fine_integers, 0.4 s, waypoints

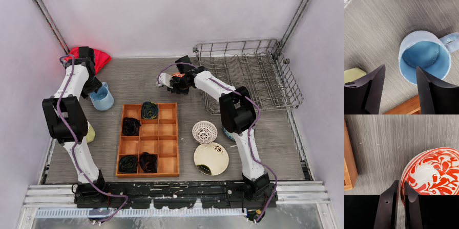R 480 -19 56, 29 49 -82, 95 -4 31, 6. L 430 387 122, 25 43 -87, 77 -63 -9, 45. Camera -170 -5 965, 49 1 -87, -1 -100 -2
48030,-1904,5555,-19888,-20807,-8691,557,42975,38741,12159,-25214,-11659,-6049,4511

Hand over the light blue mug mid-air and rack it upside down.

47972,-1955,5316,-19918,-20893,-8643,2986,42164,38876,7240,-25022,-11937,-5852,4438
